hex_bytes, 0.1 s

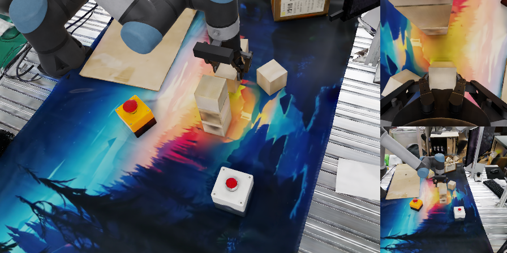R -22 715 602, 0 100 -1, -90 0 43, 55. Camera 770, -15 84 52, 98 18 0

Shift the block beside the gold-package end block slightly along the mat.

8027FF81E800800800BD9
